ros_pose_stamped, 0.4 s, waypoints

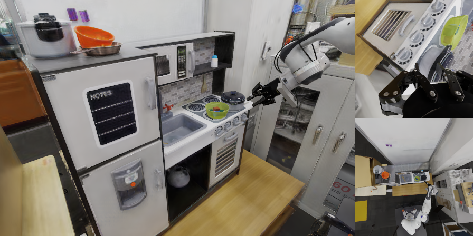R 658 -425 52, 67 34 -66, 43 55 72, 45. Camera 221 457 469, 67 -57 -48, -66 -75 -3
pose: {position: {x: 0.6581, y: -0.4254, z: 0.0518}, orientation: {x: 0.355, y: 0.839, z: 0.315, w: 0.268}}
gripper: {position: 0.0447}

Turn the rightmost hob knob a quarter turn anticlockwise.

pose: {position: {x: 0.6285, y: -0.4439, z: -0.0123}, orientation: {x: 0.391, y: 0.695, z: 0.511, w: 0.321}}
gripper: {position: 0.0436}
